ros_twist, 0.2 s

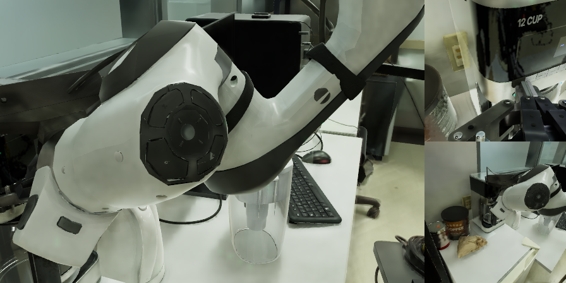R 733 95 263, 73 -51 -46, -57 -82 0, 0. Camera 427 524 522, 15 -92 -38, -99 -16 0

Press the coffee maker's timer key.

twist: {linear: {x: 0.000, y: -0.002, z: 0.000}, angular: {x: 0.00, y: 0.00, z: 0.00}}
gripper: {position: 0.000}
